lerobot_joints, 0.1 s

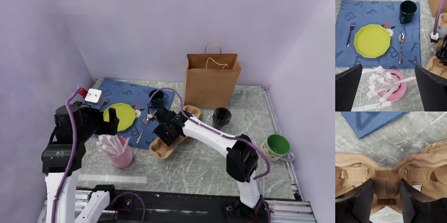R joints 52 118 102 -53 -1 1, 275 53 99, 22 29 -93, 78 -62 -1, 40. L joints 3 50 78 -55 12 6, 238 287 347, 89 -15 -43, -17 -99 0, 87. Camera -120 39 935, 56 3 -83, 5 -100 0
{"right_j1.pos": 51.9, "right_j2.pos": 118.5, "right_j3.pos": 102.0, "right_j4.pos": -52.5, "right_j5.pos": -0.8, "right_j6.pos": 1.0, "right_grip.pos": 46, "left_j1.pos": 3.4, "left_j2.pos": 50.4, "left_j3.pos": 78.2, "left_j4.pos": -54.8, "left_j5.pos": 11.9, "left_j6.pos": 5.8, "left_grip.pos": 100}

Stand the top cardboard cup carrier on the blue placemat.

{"right_j1.pos": 57.5, "right_j2.pos": 115.6, "right_j3.pos": 98.2, "right_j4.pos": -48.4, "right_j5.pos": 5.2, "right_j6.pos": 13.2, "right_grip.pos": 33, "left_j1.pos": 3.4, "left_j2.pos": 50.4, "left_j3.pos": 78.2, "left_j4.pos": -54.8, "left_j5.pos": 11.9, "left_j6.pos": 5.8, "left_grip.pos": 100}
